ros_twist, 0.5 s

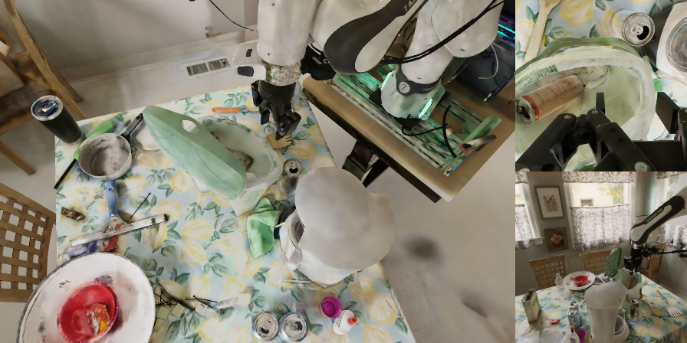R 488 -94 323, 8 5 -100, 7 100 5, 53. Camera 808 215 962, -30 -34 -89, -76 65 1

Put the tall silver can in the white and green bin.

twist: {linear: {x: -0.039, y: 0.049, z: -0.086}, angular: {x: 0.00, y: 0.10, z: -0.23}}
gripper: {position: 0.069}
